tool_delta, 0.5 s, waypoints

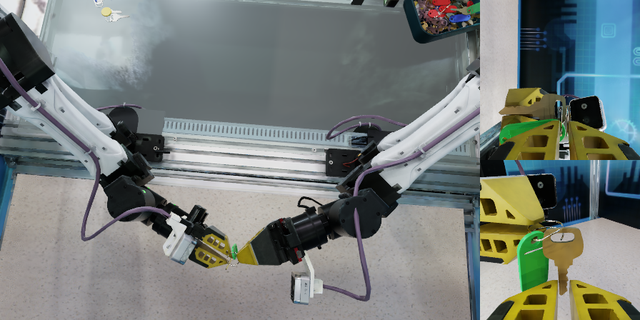R -27 564 -55, 85 1 -52, -52 6 -85, 6. L 5 520 -49, -93 2 -35, -2 -100 -1, 5. Camera 752, 0 98 20, 100 0 0

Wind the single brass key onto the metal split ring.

R503498499501502499494 L496500501500498499495
